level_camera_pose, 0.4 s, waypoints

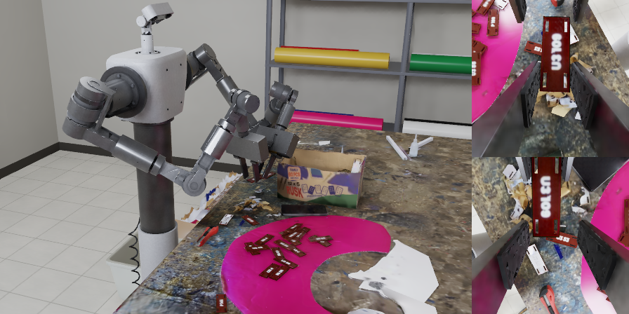R 55 712 1749, 17 97 18, 74 0 -67, 44. L 94 723 1803, -39 81 -43, -73 1 68, 27. Camera 868, 0 34 94, 100 0 0
R514678687517597518574500433044 L524681701461581457427501568027

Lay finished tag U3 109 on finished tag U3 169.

R530685671517596522578500437044 L529679719461582457427501568019
